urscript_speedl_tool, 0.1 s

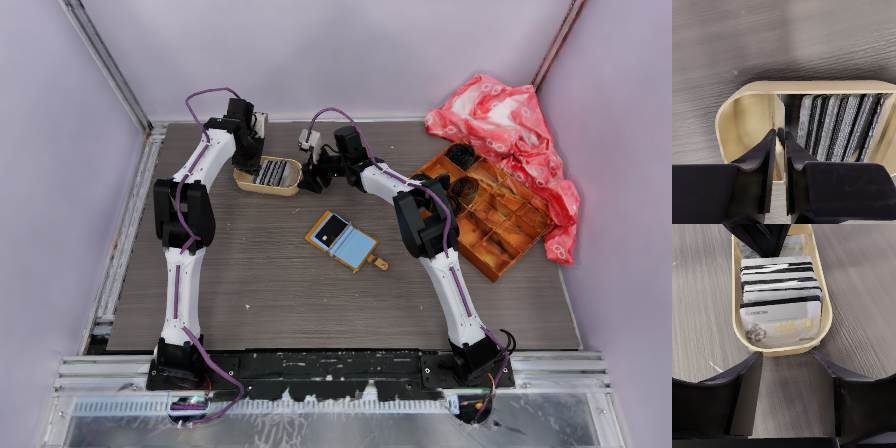R -106 924 668, -89 40 24, 26 1 96, 50. L -244 929 695, 9 91 41, 98 -1 -19, 9. Camera 966, -1 87 49, 100 2 0

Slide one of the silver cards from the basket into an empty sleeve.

speedl(in_tool([0.000, 0.000, 0.000, 0.00, 0.00, 0.00]), a=5) # right
rq_move(112) # right
speedl(in_tool([0.009, 0.000, -0.009, 0.00, 0.03, -0.02]), a=5) # left
rq_move(229) # left
